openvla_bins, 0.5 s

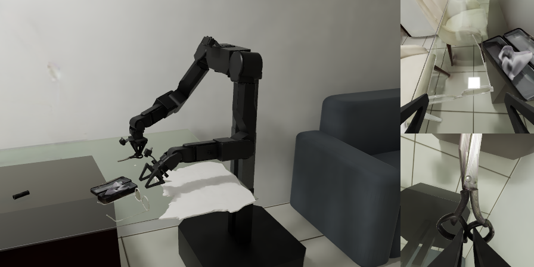R -333 107 1999, 1 95 33, -63 -25 74, 12. L -231 201 1537, -74 65 -19, -39 -18 91, 99. Base. Camera 805, 0 -94 -34

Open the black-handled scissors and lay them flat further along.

126 129 131 130 129 128 0 128 128 128 128 128 128 253 128 128 128
